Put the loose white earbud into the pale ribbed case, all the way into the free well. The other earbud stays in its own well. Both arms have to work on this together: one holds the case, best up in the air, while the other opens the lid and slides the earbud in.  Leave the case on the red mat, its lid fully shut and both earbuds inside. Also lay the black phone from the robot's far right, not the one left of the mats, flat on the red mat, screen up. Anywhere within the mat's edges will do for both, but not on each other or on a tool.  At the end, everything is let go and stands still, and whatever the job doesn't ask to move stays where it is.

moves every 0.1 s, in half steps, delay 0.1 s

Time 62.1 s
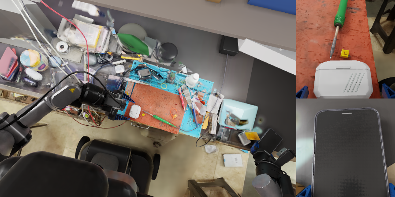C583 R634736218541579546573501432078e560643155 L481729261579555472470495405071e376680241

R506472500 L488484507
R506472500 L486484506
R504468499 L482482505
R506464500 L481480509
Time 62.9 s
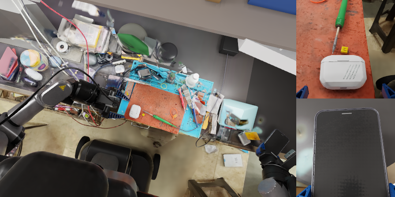C583 R634726217541579545574501432078e561635152 L475723263579555472470495405071e371678242

R506472502 L483486508
R504484501 L493492504
R502494501 L498498501
R504494501
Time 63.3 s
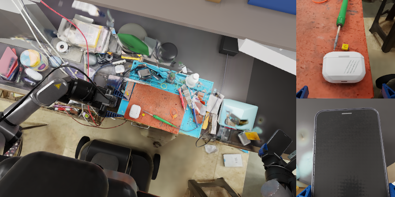C583 R634723217541579545574501432078e561632152 L473721264579555473470495405071e369677242

R503494503
R503494503
R503496503
R503496503
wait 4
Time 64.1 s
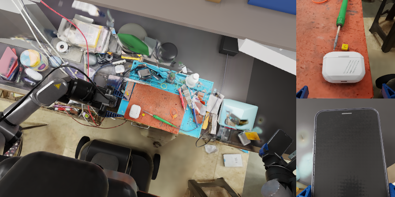C583 R635722217542579546574500432078e561631152 L473720264579555473470495405071e368676242

L479498509e488494499
L424492529497498503500e460480493
L360478548495496505500e428462488
L322458557497494503500e409444483
L322436550500498500500e410434479
